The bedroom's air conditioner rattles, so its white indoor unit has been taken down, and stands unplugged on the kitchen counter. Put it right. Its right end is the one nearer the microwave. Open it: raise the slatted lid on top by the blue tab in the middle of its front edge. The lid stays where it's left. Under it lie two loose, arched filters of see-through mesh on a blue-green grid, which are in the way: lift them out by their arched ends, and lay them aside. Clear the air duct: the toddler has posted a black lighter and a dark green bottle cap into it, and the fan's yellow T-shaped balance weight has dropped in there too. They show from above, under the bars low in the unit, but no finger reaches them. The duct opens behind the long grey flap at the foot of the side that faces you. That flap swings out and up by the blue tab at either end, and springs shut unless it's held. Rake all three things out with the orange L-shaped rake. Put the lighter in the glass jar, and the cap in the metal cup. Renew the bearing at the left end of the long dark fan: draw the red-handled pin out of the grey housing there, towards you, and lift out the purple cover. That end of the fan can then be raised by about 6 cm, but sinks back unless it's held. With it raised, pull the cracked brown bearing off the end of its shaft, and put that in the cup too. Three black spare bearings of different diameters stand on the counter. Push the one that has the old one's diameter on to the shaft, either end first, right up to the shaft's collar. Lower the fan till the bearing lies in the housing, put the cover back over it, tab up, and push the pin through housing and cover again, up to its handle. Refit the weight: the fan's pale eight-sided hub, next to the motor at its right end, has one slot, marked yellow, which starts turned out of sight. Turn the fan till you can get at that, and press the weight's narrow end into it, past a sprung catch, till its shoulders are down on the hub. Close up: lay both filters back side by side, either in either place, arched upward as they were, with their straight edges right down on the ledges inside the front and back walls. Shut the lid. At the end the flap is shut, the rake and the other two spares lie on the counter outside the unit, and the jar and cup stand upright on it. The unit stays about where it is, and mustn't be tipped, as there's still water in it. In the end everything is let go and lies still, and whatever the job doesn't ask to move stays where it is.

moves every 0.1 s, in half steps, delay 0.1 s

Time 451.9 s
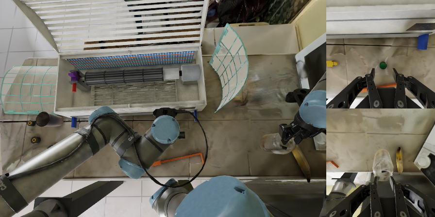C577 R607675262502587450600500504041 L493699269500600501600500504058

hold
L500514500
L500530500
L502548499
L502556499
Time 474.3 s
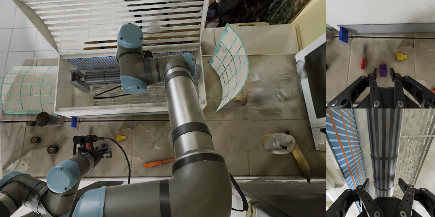C577 R448692336474597499504500400087 L422704257499597526600500504045

R500510497
hold
R500500500
R500500500500498500460
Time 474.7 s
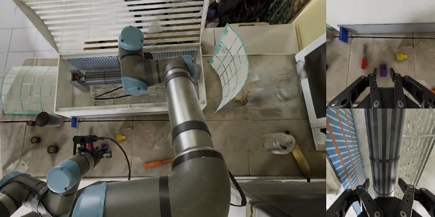C577 R448694336474597499504500400087 L422704257499597526600500504045

R500500500500498500460
R500500500500500500460
R500500503500500500460
R500500500500500500460
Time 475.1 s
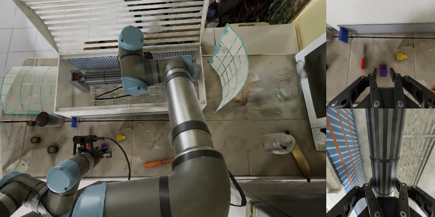C577 R448694336474597499504500400064 L422704257499597526600500504045

R500500500500500500460
R500500500500500500460
R500492500500500503490 L500484500
R500484500500500507490 L500468500
